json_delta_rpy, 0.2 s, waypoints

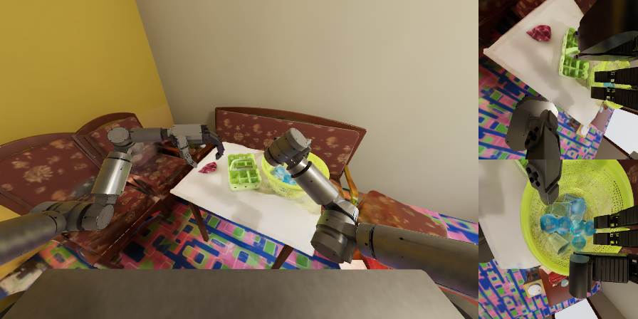R 566 -257 246, -3 1 -100, -34 94 2, 78, tips -59 -49 146, -82 -138 145, -57 -157 143, -6 -90 64. L 489 140 316, -24 -9 -97, 65 -75 -9, 81, tips -59 68 139, -74 156 130, -55 187 129, -11 105 32. Base. Camera 55 -2 664, 78 0 -63, 0 -100 1

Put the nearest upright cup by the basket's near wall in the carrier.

{"right": {"rotation": {"roll": -0.1, "pitch": -0.3, "yaw": 0.2}, "grip": 0.64, "thumb": {"thumb_x": 0.0, "thumb_y": -0.7, "thumb_z": -0.3}, "index": {"index_x": 0.2, "index_y": 0.3, "index_z": -0.1}, "middle": {"middle_x": 0.4, "middle_y": 0.8, "middle_z": -0.2}, "ring": {"ring_x": 0.0, "ring_y": 0.0, "ring_z": 0.1}}, "left": {"position": {"x": 0.1, "y": 0.2, "z": 0.1}, "rotation": {"roll": 0.0, "pitch": 0.0, "yaw": 0.1}, "grip": 0.64, "thumb": {"thumb_x": -0.1, "thumb_y": 0.6, "thumb_z": -0.3}, "middle": {"middle_x": 0.4, "middle_y": -0.7, "middle_z": 0.1}, "ring": {"ring_x": 0.0, "ring_y": 0.0, "ring_z": -0.1}}, "base": {"forward": 8.6, "left": -4.5, "turn_left": 0.5}}
